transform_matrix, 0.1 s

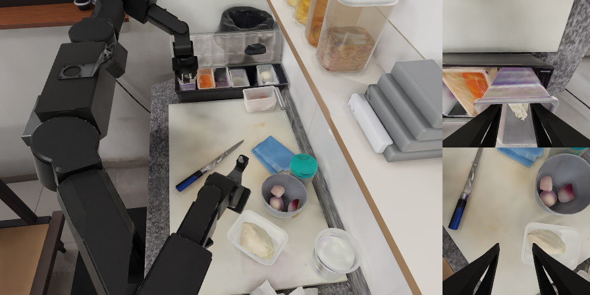R 352 -183 166, 24 35 -90, 82 -57 -1, 50. L 245 447 116, 1 17 -99, -100 0 -1, 43. Camera 266 -625 922, 7 64 -77, 99 -12 0
right matrix: 0.519 0.821 0.237 0.352 0.741 -0.570 0.354 -0.183 0.426 -0.008 -0.905 0.166; gripper: 0.050
left matrix: 0.000 -1.000 0.008 0.245 -0.986 0.001 0.169 0.447 -0.169 -0.008 -0.986 0.116; gripper: 0.043

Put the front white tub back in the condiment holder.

right matrix: 0.518 0.821 0.238 0.352 0.741 -0.570 0.354 -0.183 0.426 -0.007 -0.905 0.166
left matrix: -0.009 -1.000 0.010 0.246 -0.986 0.011 0.169 0.447 -0.169 -0.009 -0.986 0.101; gripper: 0.065
